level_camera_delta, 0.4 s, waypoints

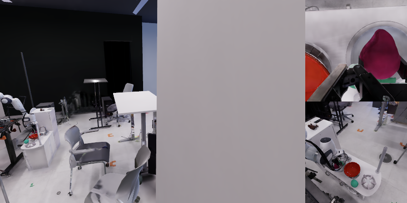R -2020 1211 2411, -2 100 2, -26 -2 96, 53. Camera 1281, 0 26 96, 100 0 0

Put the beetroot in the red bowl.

R504408446495490511460
